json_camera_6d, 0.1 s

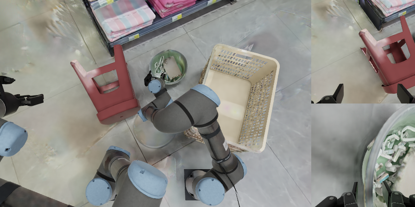R 50 -161 1304, 19 -21 96, 31 -91 -26, 43. L -485 -27 687, -1 -22 97, 100 0 1, 87. Camera 1271, 0 -29 -96
{"right": {"position": [0.050, -0.161, 1.304], "rotation": [-0.933, -0.345, 0.107, 0.308, -0.915, -0.262], "gripper": 0.043}, "left": {"position": [-0.485, -0.027, 0.687], "rotation": [0.007, -0.975, -0.223, 1.000, 0.004, 0.015], "gripper": 0.087}}

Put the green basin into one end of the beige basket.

{"right": {"position": [0.050, -0.162, 1.304], "rotation": [-0.931, -0.348, 0.105, 0.312, -0.913, -0.262], "gripper": 0.039}, "left": {"position": [-0.485, -0.027, 0.687], "rotation": [0.007, -0.975, -0.223, 1.000, 0.003, 0.015], "gripper": 0.085}}
